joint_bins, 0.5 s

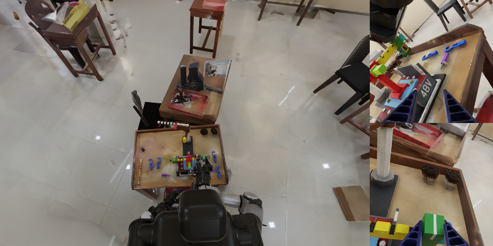R joints -32 -29 64 -119 35 92 -30, 432 -107 174, 93 -11 -36, 1 -94 33, 25. L joints 31 22 -19 -112 116 38 -115, 230 32 121, 59 -80 -12, -69 -42 -59, 32. Camera 51 19 1338, 50 -1 -87, -4 -100 -2

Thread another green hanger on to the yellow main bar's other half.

134 128 124 130 130 118 129 0 128 128 128 128 128 128 128 81
